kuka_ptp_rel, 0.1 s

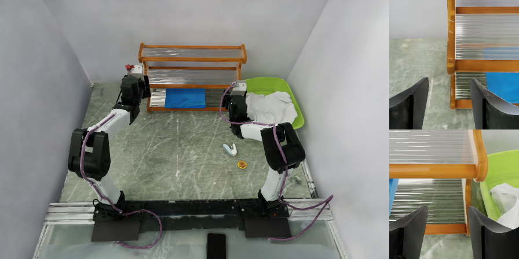R joints 19 105 54 42 22 1, 504 -203 159, 99 -7 -14, -6 -100 5, 49. L joints -11 100 68 17 -10 -2, 524 231 214, 97 -1 -24, -1 -100 0, 51. Camera -186 9 956, 53 -3 -85, -2 -100 2

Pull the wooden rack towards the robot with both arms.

R: PTP_REL {A1 -2.13, A2 -0.60, A3 2.92, A4 -4.40, A5 -2.25, A6 0.11}
R: GRIP(50.0)
L: GRIP(49.9)
